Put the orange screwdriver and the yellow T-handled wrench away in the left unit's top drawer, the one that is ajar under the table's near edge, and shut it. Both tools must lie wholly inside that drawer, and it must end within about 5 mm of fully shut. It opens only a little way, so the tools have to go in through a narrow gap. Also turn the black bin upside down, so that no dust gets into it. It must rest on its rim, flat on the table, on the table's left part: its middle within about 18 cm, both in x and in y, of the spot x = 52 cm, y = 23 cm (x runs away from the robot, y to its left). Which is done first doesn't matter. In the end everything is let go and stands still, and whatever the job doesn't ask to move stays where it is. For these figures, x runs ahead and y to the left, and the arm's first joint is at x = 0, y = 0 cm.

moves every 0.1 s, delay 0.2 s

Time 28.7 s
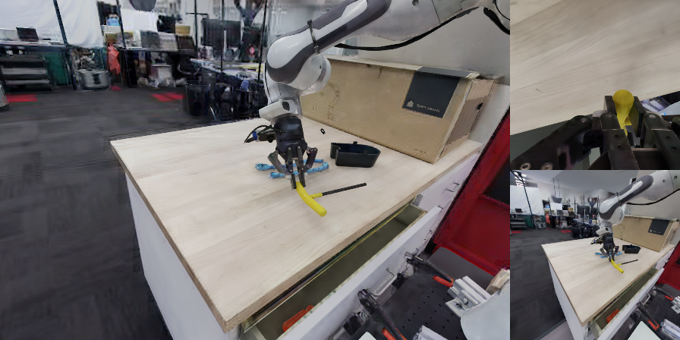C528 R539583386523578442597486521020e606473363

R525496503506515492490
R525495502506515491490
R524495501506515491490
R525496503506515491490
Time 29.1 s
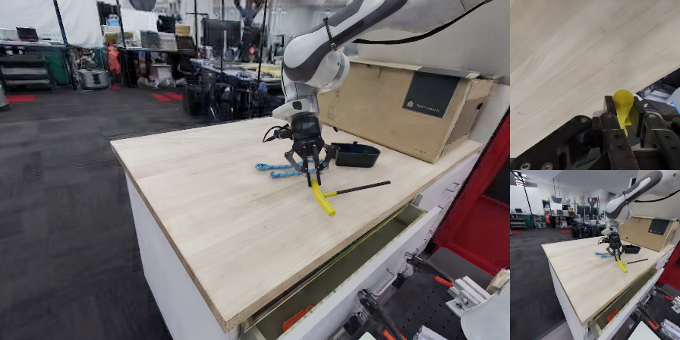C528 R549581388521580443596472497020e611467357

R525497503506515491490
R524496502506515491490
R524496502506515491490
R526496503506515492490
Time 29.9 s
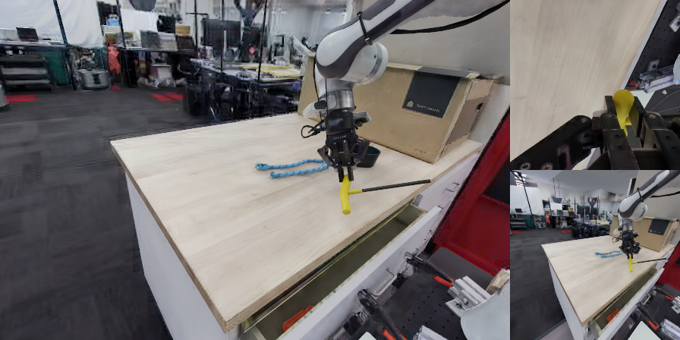C528 R570578392520583448572452450020e618459345

R526496504506515491490
R525496504506515491490
R526496503506515491490
R525496503506514491490
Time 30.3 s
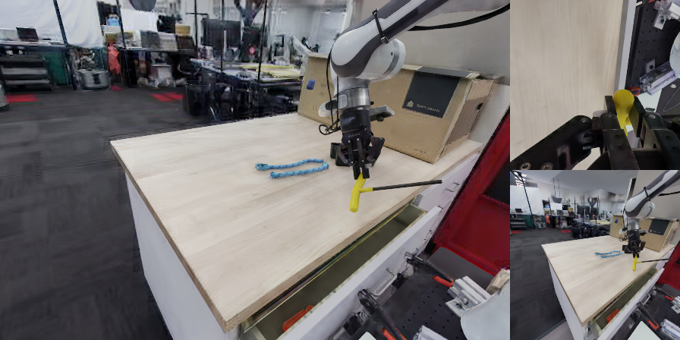C528 R581576394520585451551448432020e621457340

R525496503506514491490
R525496504506515491490
R526496503506515491490
R526496503506514491490
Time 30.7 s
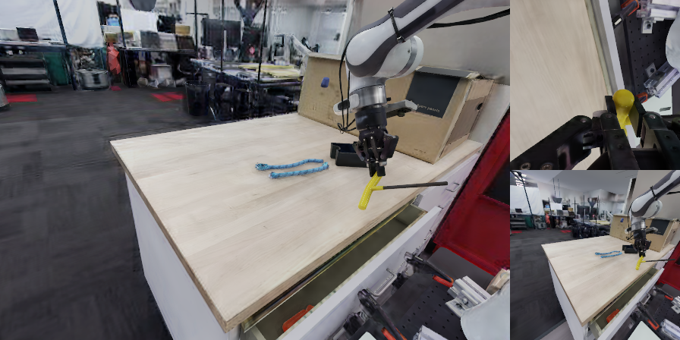C528 R593574396522586454524449417020e624455334

R525496503506514491490
R525496504506515491490
R526496504505515491490
R526496503505514491490
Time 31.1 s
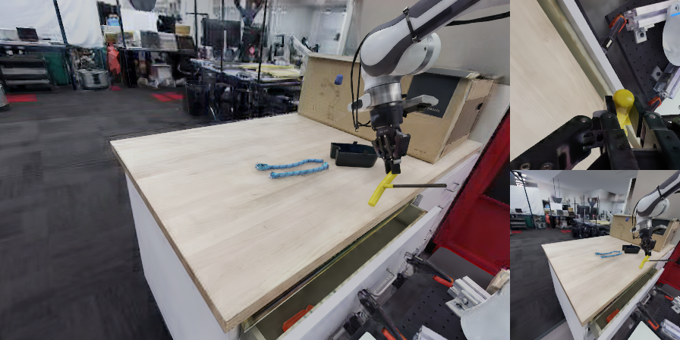C528 R602572397524587456500455411020e626454331

R525496503506514491490
R525495503506515490490
R525496503506515491490
R525496503505514491490
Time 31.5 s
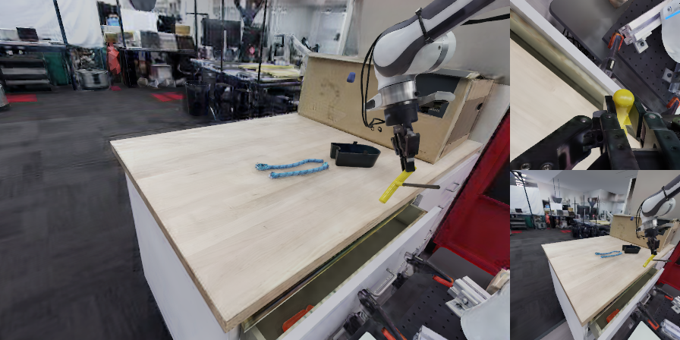C528 R613570399526587457474464410019e628453329

R526498503506514491490
R525499503506514490490
R525503503506514491490
R525505504506515491490
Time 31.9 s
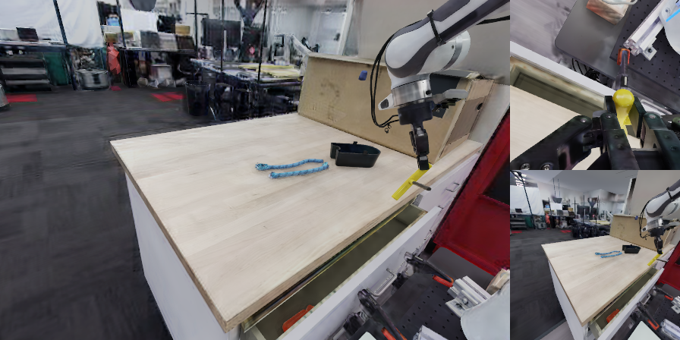C528 R624569401529586458450477417019e629453327

R526508504506515491490
R525510504505514491490
R519516504505511493490
R514521504504508495490
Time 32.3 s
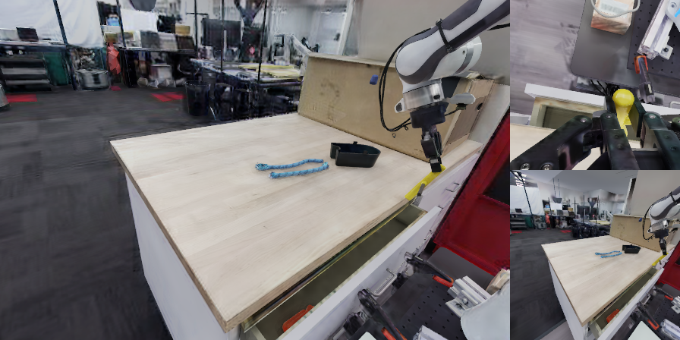C528 R635571403532585459430492429019e630453328

R506528502502504498490
R501533501
R499536502502500501490
R500536502
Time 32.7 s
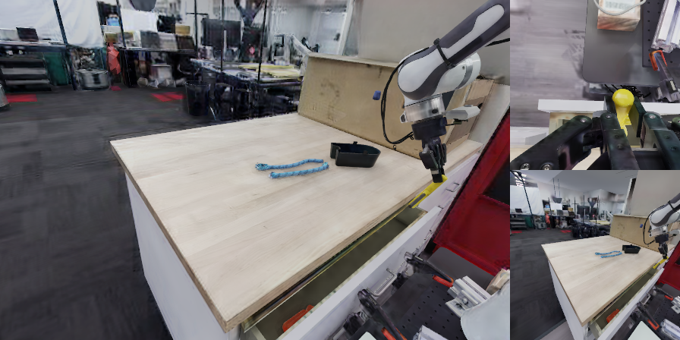C528 R639580404533585459423499436019e631454334

R500534501503500502490
R499533502503500502490
R498530503506500505490
R498528503508500506490
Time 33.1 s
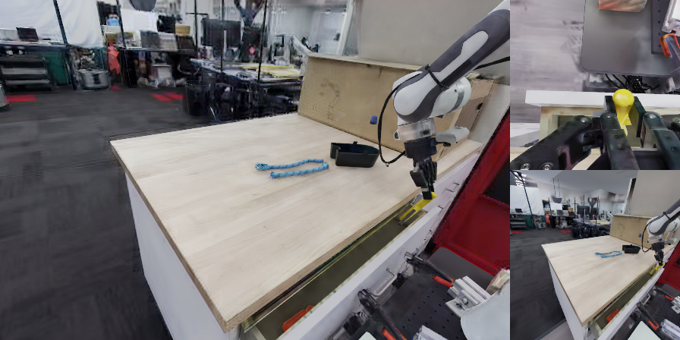C528 R639595405532587461423500436019e631457342

R498524503510500508490
R497522502510499508490
R496518503511500509490
R495516503511500510490
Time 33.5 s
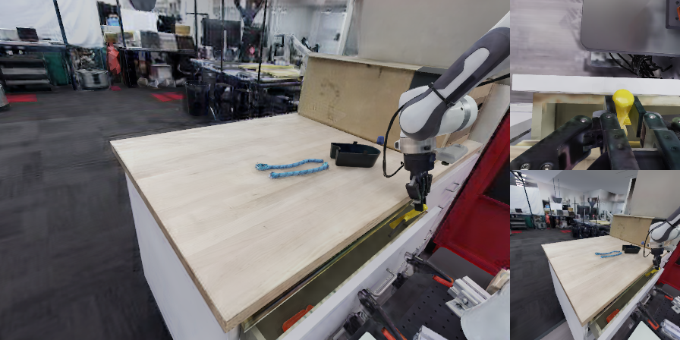C528 R638606406524593472423500436019e633457344

R496513504512500510490
R496512504512500510490
R495511504511500509490
R496510504511500509490
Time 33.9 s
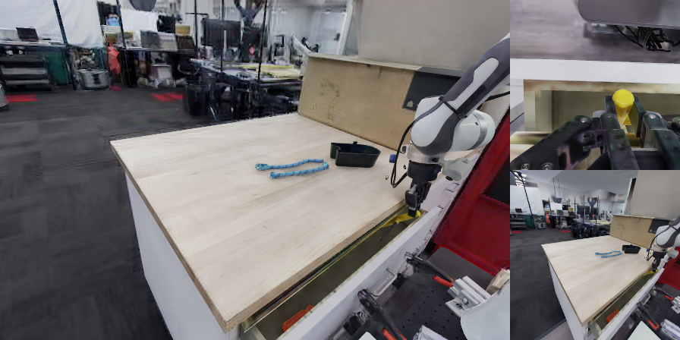C528 R636613409511599487423500436019e634457344

R495511505510500508490
R496513504509500508490
R497513503507500506490
R498513503506500505490
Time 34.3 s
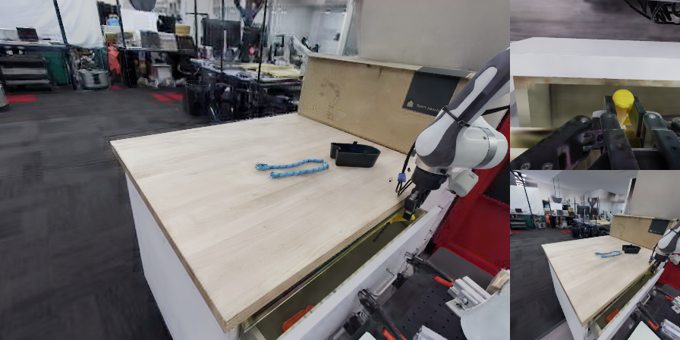C528 R634617410499600502423500436019e636458346

R499512501504500502490
R499511501
R499509500
R499505500
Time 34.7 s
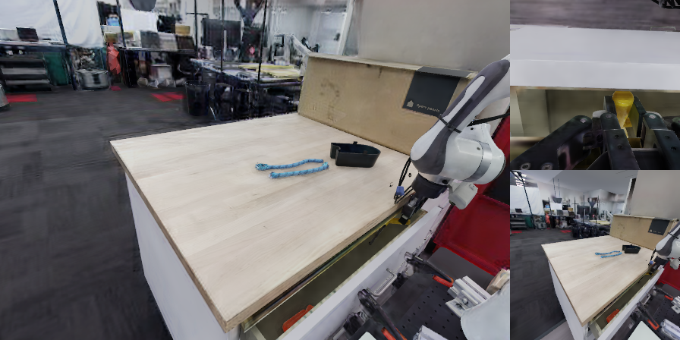C528 R633623411493599508423500436020e640461353

R501505500501500501490
R501506500
R502508500
R501508501
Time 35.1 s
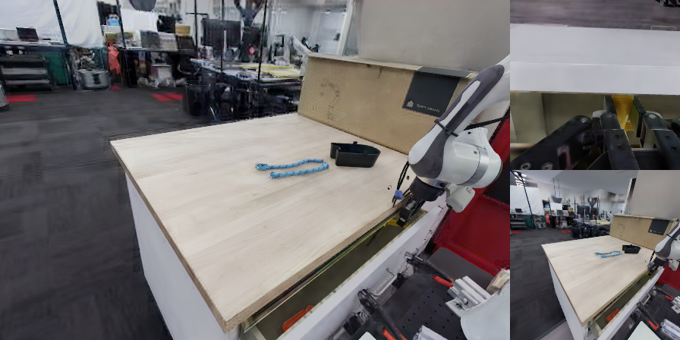C528 R633625411492599509423500436020e640463355

R500504501
R501502500
hold
hold
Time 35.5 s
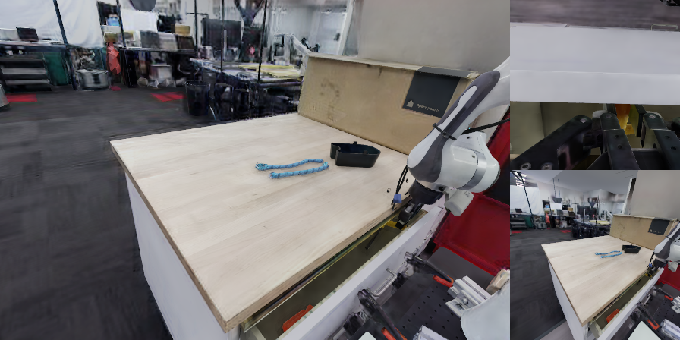C528 R633627412492599509423499436020e642465358

R501500499500500500514
R501500499500500500514
R501500499500500500514
R501500500501500500506
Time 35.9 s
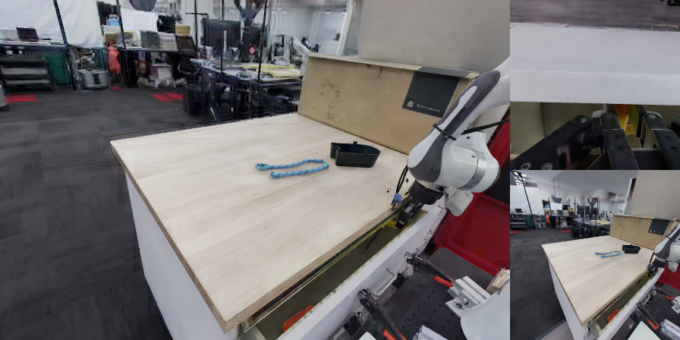C528 R633627412492599509423499436023e642465358

R502484499499500499500
R503469496498500498500
R504452494496500497500
R504450490495500496500
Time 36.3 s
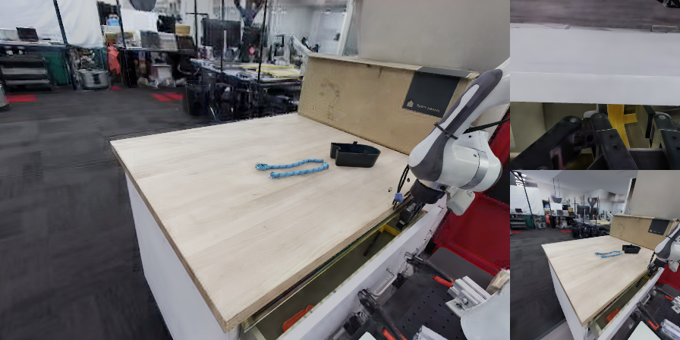C528 R634622412493599508423500436034e640462351

R514468488495500497500
R525484488496499497500
R533501487498499498500
R534503489499498498500
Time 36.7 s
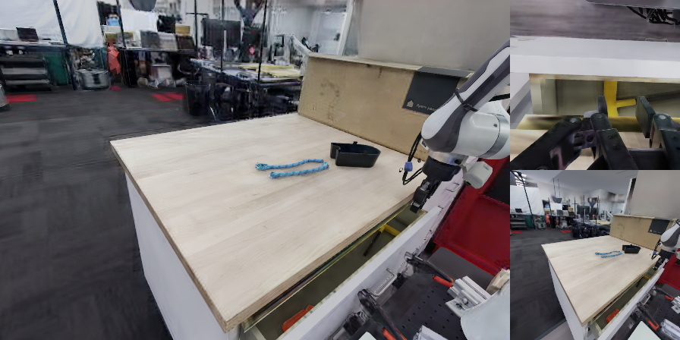C528 R638607408497600503423500436034e634454333

R530505489
R528506490499499499500
R515517495
R505526500
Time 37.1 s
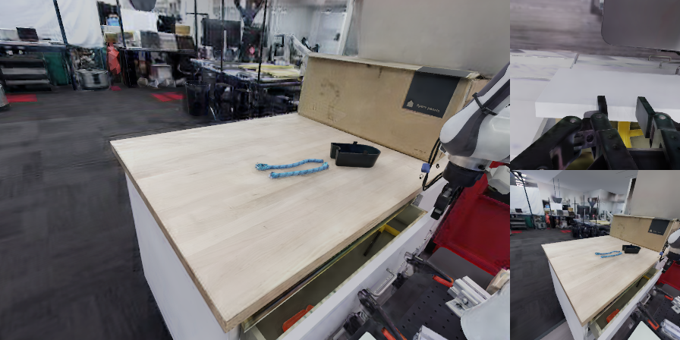C528 R651609403499600501425500434034e637454333

R493521509500501500500
R491509514501502500500
R487497519503501502500
R483499519504500504500
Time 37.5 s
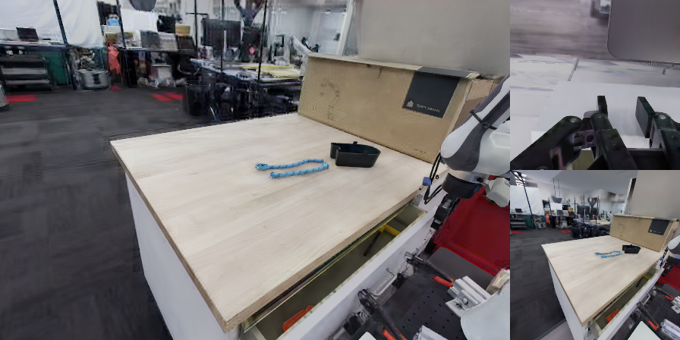C528 R652617405499600501424500435034e641457342

R480499525506500505500
R481500525505501504500
R488500516503501502500
R492500511502500502500
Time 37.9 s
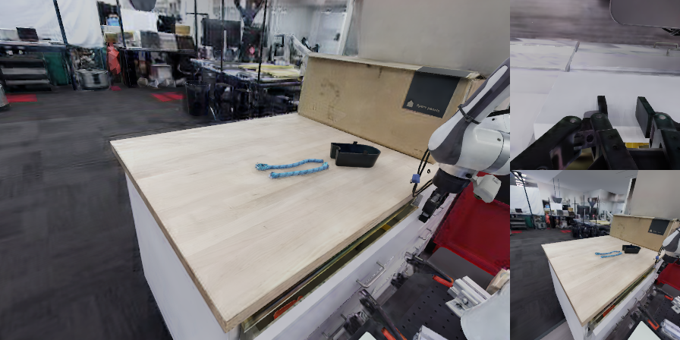C528 R646616411495600506424500435034e641458345

R493500510503500502500
R491500512503500502500
R493500509
R493500508
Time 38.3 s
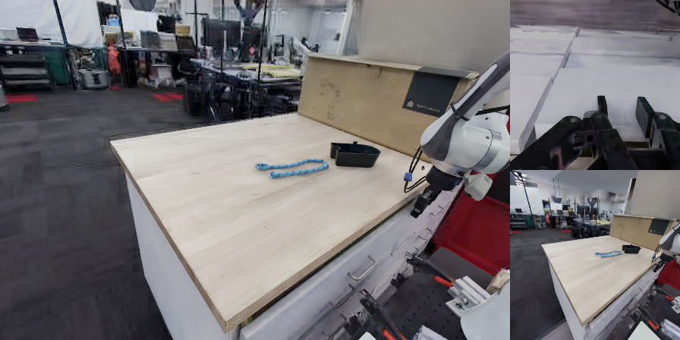C528 R643616415492599509423500436034e641459347

R494500507501501501500
R493500508
R494500507
R495500507
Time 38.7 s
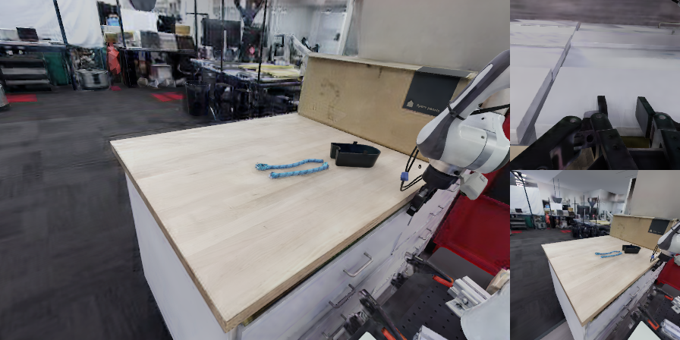C528 R641616417491599511423500436034e641459348

R495500507501500501500
R494500507
R495500506
R496499505
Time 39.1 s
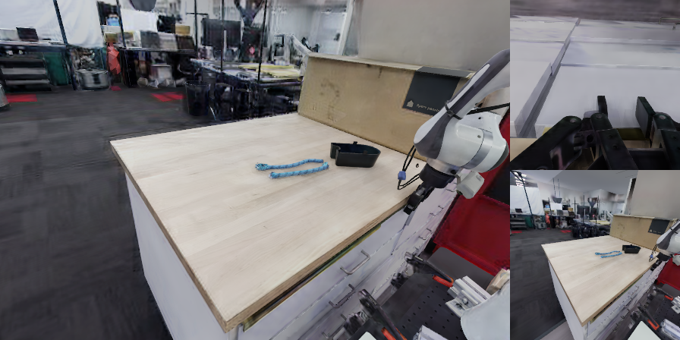C528 R640616419490599511423500436034e641460349

R496499505
R496499505
R496499505
R496499505
R496499505
R496499505
R502494497500500500500
R509488489498500499500
R510467486492500494500
R508451489488500490500
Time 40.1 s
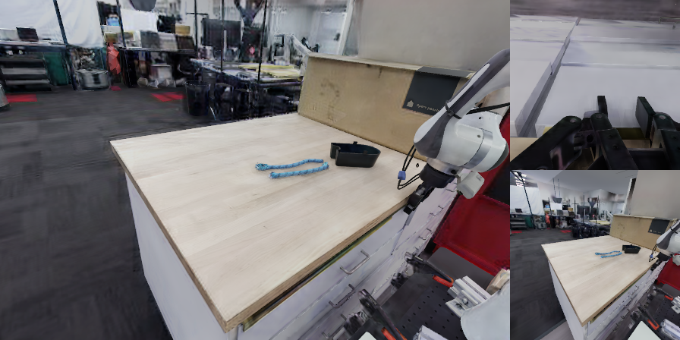C528 R641615418491599511423500436034e640458344

R499447499489498490500
R497457503491495494500
R490476513498490501500
R483482520504486505500
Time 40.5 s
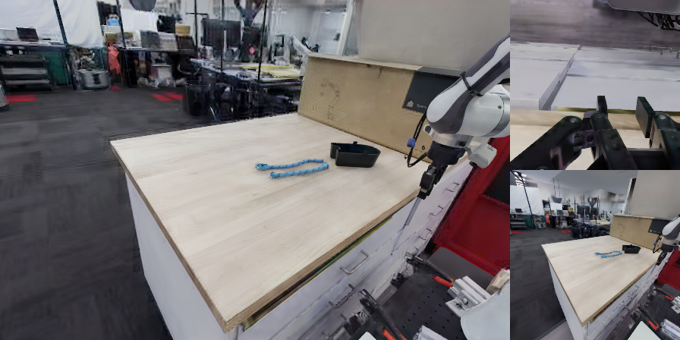C528 R642595415503600496426499433034e633453330

R479487521506485508500
R480487520506485508500
R480487523506485509500
R479488522505485509500
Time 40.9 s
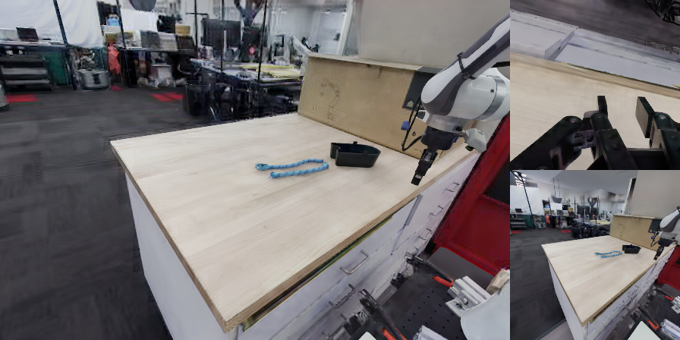C528 R635589424494600503443499418034e632453328

R479488523505485509500
R479487523505485509500
R479488522506484509500
R479488522506484509500
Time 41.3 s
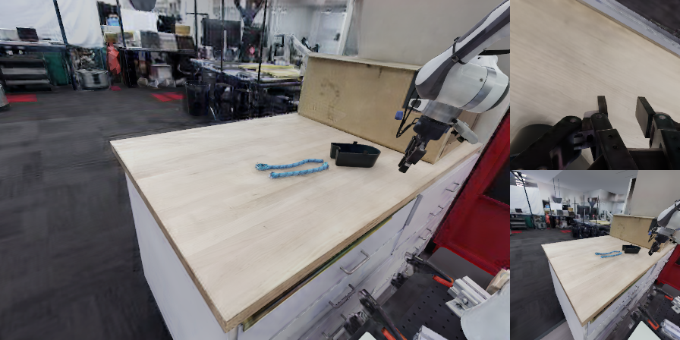C528 R627584432482598508460500408034e632454330

R479488523506485509500
R479487523505485508500
R487492513503491505500
R489494511503493505500
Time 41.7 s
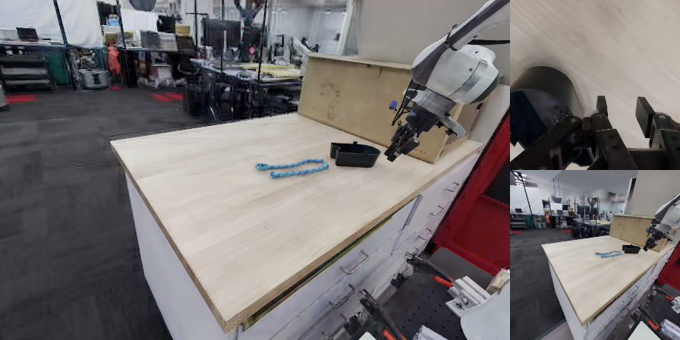C528 R618579441468594510483505402034e633454334

R489493511504491505500
R486491515503491506500
R492495510501494503500
R494497507501495502500
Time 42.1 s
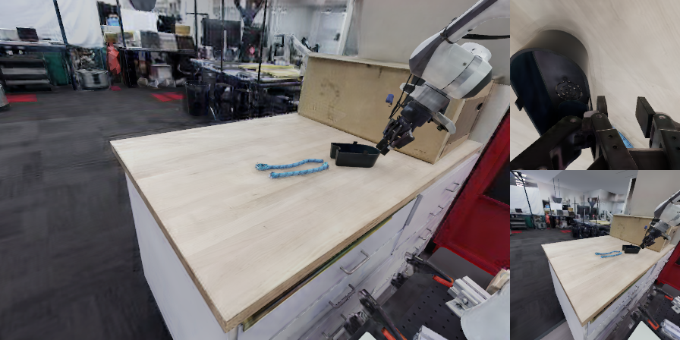C528 R612575447459591510497510401034e634455338

R494497506502495502500
R492496507502496503500
R493497506501496503500
R494497506501496503500
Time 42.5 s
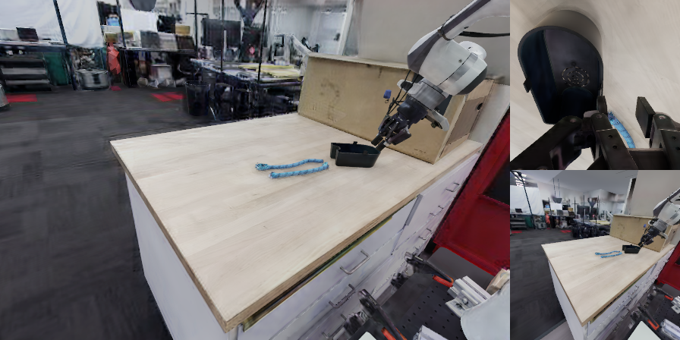C528 R610574450456589509504512401034e634456341

R495496507501496502500
R495497506502497502500
R496498504501497502500
R497499502
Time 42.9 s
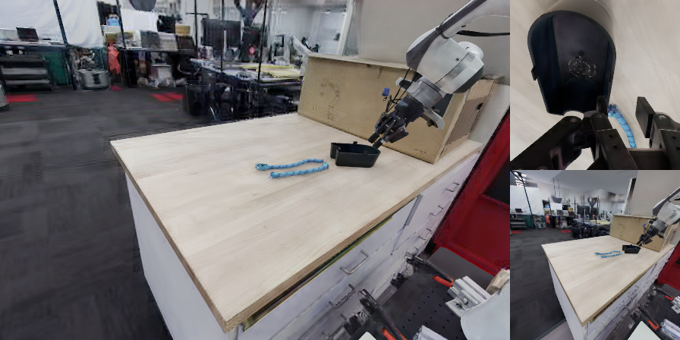C528 R608573452453588508508514401034e635457343

hold
hold
hold
hold
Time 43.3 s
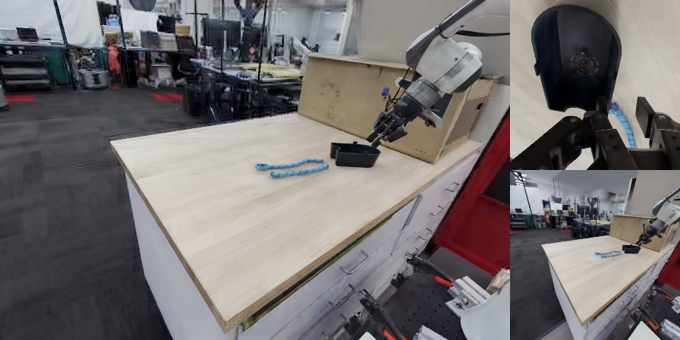C528 R607573453452587508510515402034e635457344

R493510502500501500500
R488522503
R485530504
R486527504500501500500
R488521504
R489520504
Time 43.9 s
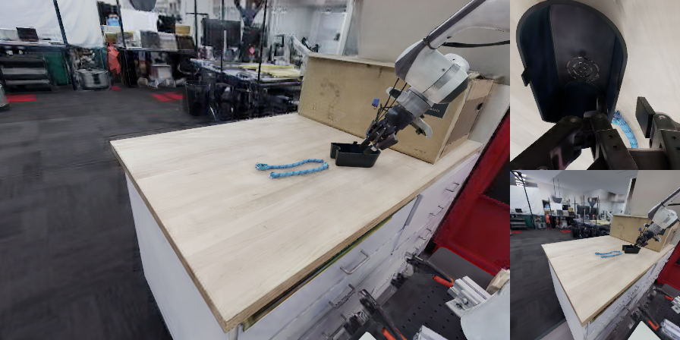C528 R602582453452587508509514401034e634459349

R491517503
R493513503
R497504502501500500466
R499501501501500500466
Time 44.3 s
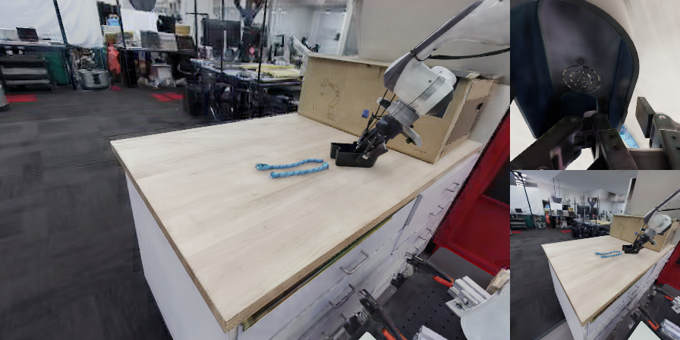C528 R598590454452587508509514401034e634462354

R500500500500500500470
R500500500500500500480
R500500500500500500490
R500500500500500500495
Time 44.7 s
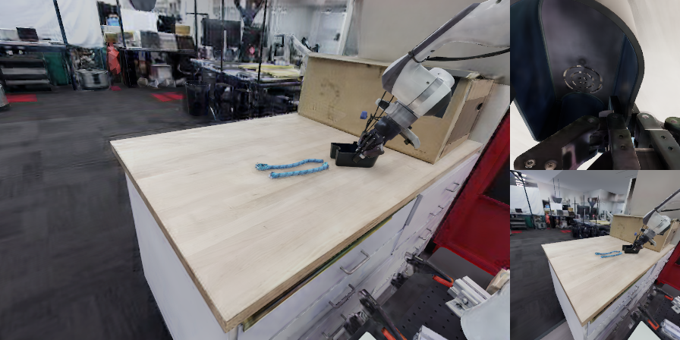C528 R598590455452587509509514401004e634462355

R500500500500500500495
R500500500500500500495
R500490500
R500480500
R500472500
R500473499
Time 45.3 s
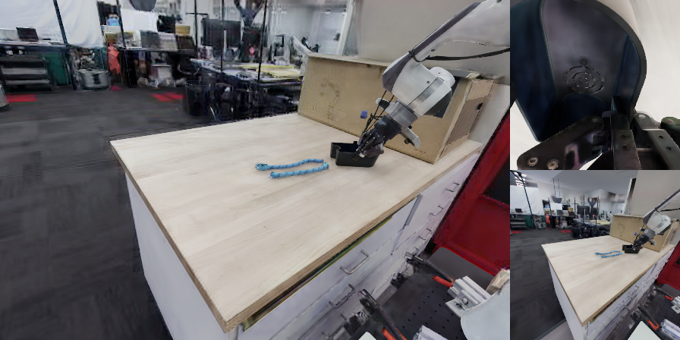C528 R598588455451587509509515401004e634462354

R501487499
R501497500
R501502500
hold
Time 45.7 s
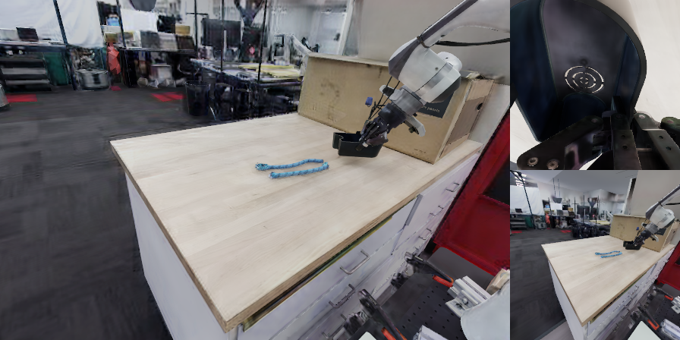C528 R598580454451587509509515401004e633459349

hold
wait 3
R491495489500499494495
R483490479501497490495
R476487471502497487495
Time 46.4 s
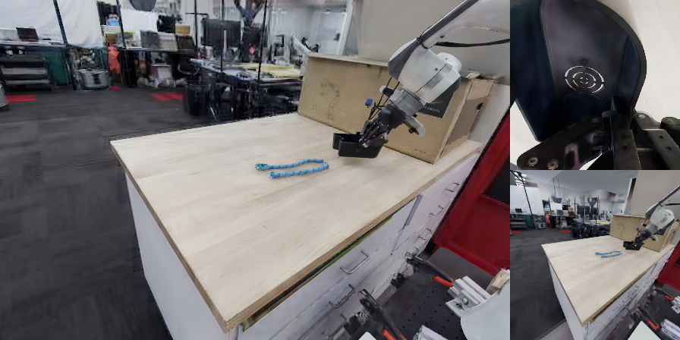C528 R597580454453588508510514401004e632458346

R479489472502497488495
R484494474501497488495
R481495475501497488495
R480496474502497487495
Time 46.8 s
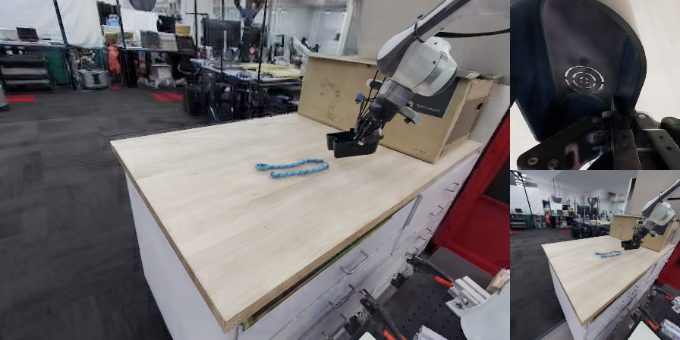C528 R589575443468594509517515403004e629455337

R480496473502497487495
R482497473502497488495
R482497474503496488495
R481497473503496487495
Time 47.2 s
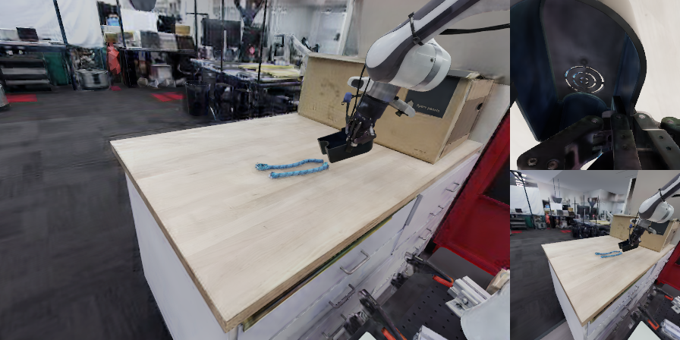C528 R580573432484598510525514404004e626453328

R480497473503497487495
R481496474503497488495
R482497474503497488495
R482497473503497487495
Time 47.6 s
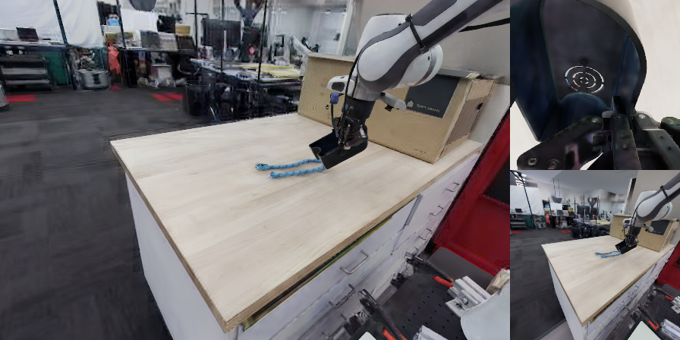C528 R571572421501599514533513407004e623453320

R480497474503496487495
R480497475504496488495
R481499475504497488495
R480500474505497487495
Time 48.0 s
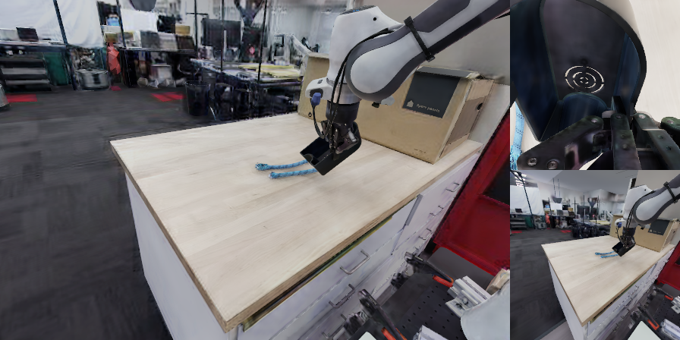C528 R563571409518596520541511409004e621453316

R479500475504496487495
R479499475504496488495
R480500475504497488495
R479501475505497488495
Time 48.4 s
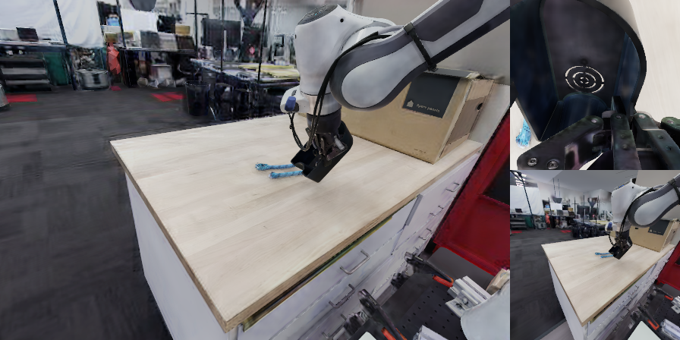C528 R555570397534590528548509413004e618454317

R479502475505497488495
R480506477505496488495
R480509476505496488495
R479512476505497488495
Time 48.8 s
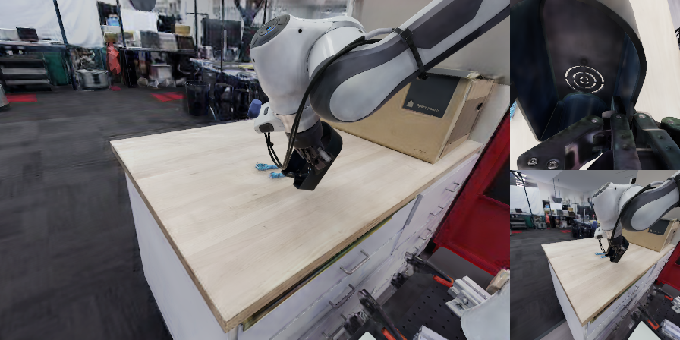C528 R546571385548579538556506417004e611457329

R480512477506497489495
R488506488503498493495e478514514
R491506489503498494495
R491505491503498494495
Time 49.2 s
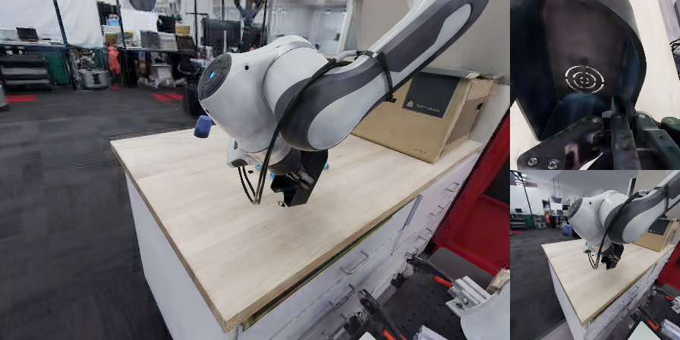C528 R539576376556569546560504420004e601463342

R488511484503498493495
R492509491502500496495
R495504498501500497495
R496502496501499497495
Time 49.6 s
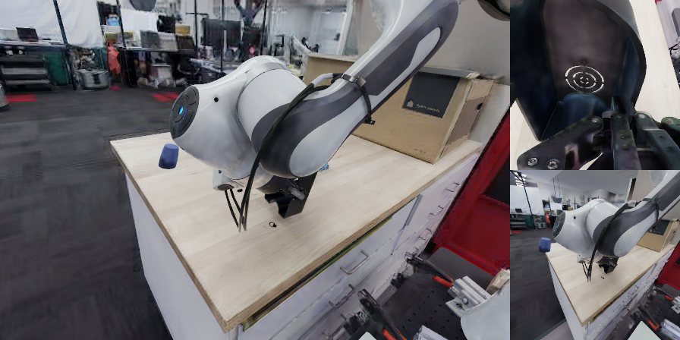C528 R535579371560562550562503422004e592469344

R495505491502498496495
R495506493502499497495
R496504497
R497502498500500498495
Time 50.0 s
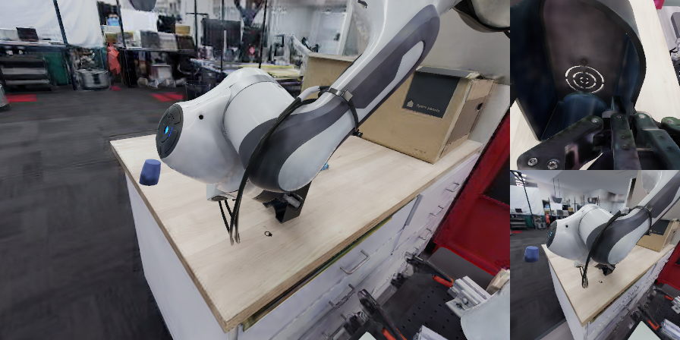C528 R533581369561559553564503423004e588472345

R499504498
R500506498
R500506500
R500503501
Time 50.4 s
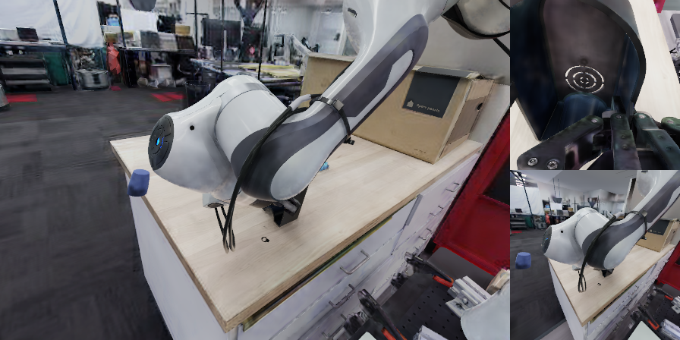C528 R532583368562557553564502423004e585475346

hold
hold
hold
R500500500500500500525
R500500500500500500525
